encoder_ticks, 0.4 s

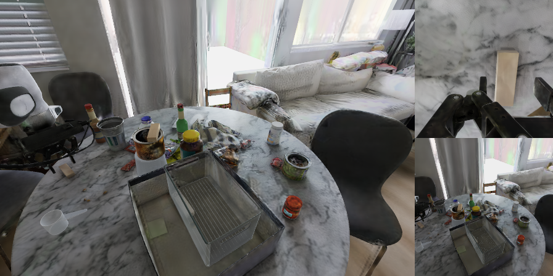R joints 6 17 21 -143 -19 160 -44, 408 230 37, 0 -1 -100, -100 6 0, 56. Camera 298 -462 504, 67 46 -58, 57 -82 1
2115,2244,2283,425,1837,3864,1543,56

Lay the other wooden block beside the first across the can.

2136,2287,2256,441,1808,3889,1573,56
